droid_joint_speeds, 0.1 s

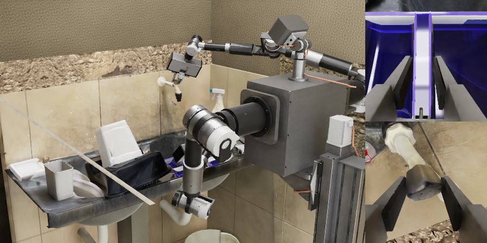R joints 15 113 -44 -16 -68 -63 76, 847 -123 342, 65 -9 -76, 46 84 29, 30. L joints -108 -102 152 -95 27 92 -58, 569 60 35, 69 1 -73, 0 -100 -1, 19. Camera -946 1201 839, 76 -58 -30, -60 -80 0

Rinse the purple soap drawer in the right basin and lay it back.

[0.00, -0.03, 0.11, -0.07, -0.18, -0.01, 0.41, 0.45, 0.01, -0.02, 0.01, 0.04, 0.02, 0.01, 0.00, 0.47]
